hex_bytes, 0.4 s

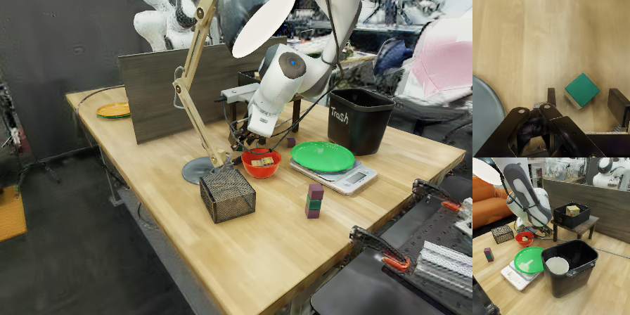R 9 411 811, -34 82 46, 80 0 59, 58. Camera 434, -1 49 87, 100 2 0

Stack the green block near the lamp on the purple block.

8057FF7FC800800800560
